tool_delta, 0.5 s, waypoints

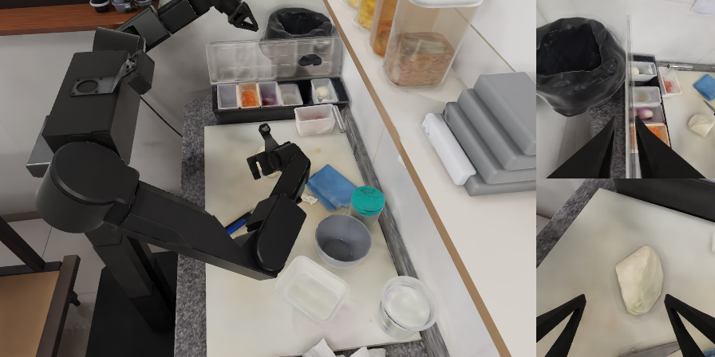R -6 840 774, -33 74 58, 87 0 50, 100. L -46 630 1203, 74 67 0, 10 -11 -99, 25. Camera 922, 0 77 64, 100 0 0

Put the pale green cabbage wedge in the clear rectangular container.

R490528493501501500499 L500500500500500500501
